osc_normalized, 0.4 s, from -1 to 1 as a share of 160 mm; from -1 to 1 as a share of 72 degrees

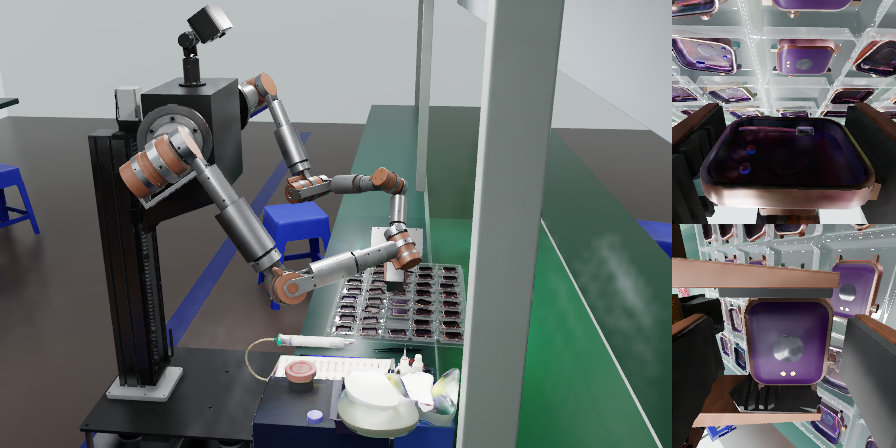R 505 -49 98, 1 71 -70, 0 -70 -71, 51. L 504 -41 84, 0 -71 -71, 100 0 0, 46. Camera 517 -1776 874, -10 93 -34, 99 10 0

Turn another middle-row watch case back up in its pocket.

[0.003, -0.009, -0.033, -0.004, 0.001, -0.006, 0.30, -0.002, 0.001, -0.003, 0.000, 0.000, 0.000, -0.08]
